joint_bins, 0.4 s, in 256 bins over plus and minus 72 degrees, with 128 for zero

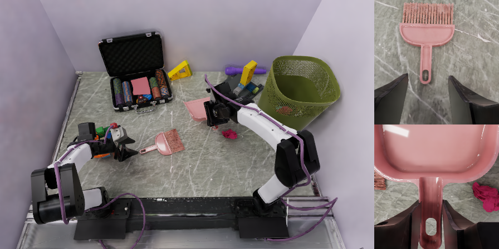R joints 27 91 69 -35 -1 10, 332 -122 132, 47 26 -84, 33 -94 -11, 26. L joints 11 72 27 -20 67 62, 236 202 93, 34 -88 -34, -93 -37 1, 52. Camera -180 9 947, 52 -3 -85, -2 -100 3

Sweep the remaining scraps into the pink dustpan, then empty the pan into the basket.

134 138 124 140 132 128 0 128 128 128 128 128 128 152
